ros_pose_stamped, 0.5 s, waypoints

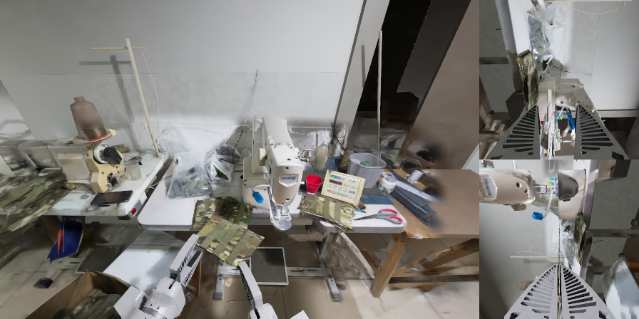R 355 21 115, 94 35 0, 0 0 -100, 3. L 402 161 135, 95 -30 0, -1 0 100, 68. Base. Camera 42 23 646, 86 1 -50, 1 -100 -1
right_pose: {position: {x: 0.3547, y: 0.0214, z: 0.1150}, orientation: {x: -0.580, y: 0.403, z: -0.402, w: 0.583}}
right_gripper: {position: 0.0027}
left_pose: {position: {x: 0.4019, y: 0.1606, z: 0.1353}, orientation: {x: 0.571, y: 0.415, z: 0.420, w: 0.571}}
left_gripper: {position: 0.0680}
base: {forward: 0.0000, left: 0.0000, turn_left: 0.000}

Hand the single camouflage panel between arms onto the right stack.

right_pose: {position: {x: 0.3548, y: 0.0213, z: 0.1150}, orientation: {x: -0.580, y: 0.403, z: -0.403, w: 0.583}}
right_gripper: {position: 0.0000}
left_pose: {position: {x: 0.3735, y: 0.2121, z: 0.1728}, orientation: {x: 0.571, y: 0.417, z: 0.422, w: 0.567}}
left_gripper: {position: 0.0700}
